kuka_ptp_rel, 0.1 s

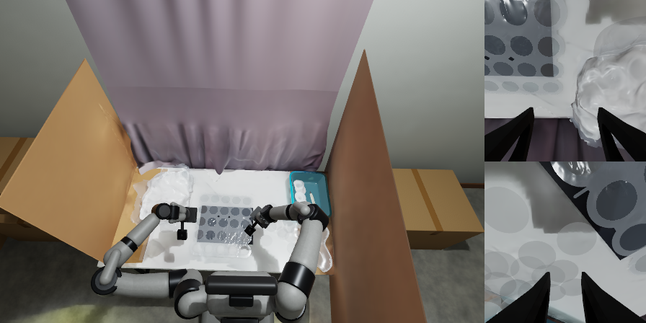R joints -83 19 -120 -84 3 12 -31, 394 -114 93, 14 -6 -99, 67 74 5, 29. L joints 50 106 70 -133 -30 -49 -53, 373 252 209, 32 0 -95, 1 100 0, 60. Camera -103 13 1387, 56 -2 -83, 0 -100 2

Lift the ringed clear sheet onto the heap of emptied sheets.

R: PTP_REL {A1 0.20, A2 -0.64, A3 -0.93, A4 -0.65, A5 -2.78, A6 0.17, A7 0.44}
R: GRIP(30.7)
L: PTP_REL {A1 -1.00, A2 1.01, A3 -4.57, A4 -0.83, A5 -3.09, A6 2.41, A7 1.81}
L: GRIP(54.2)
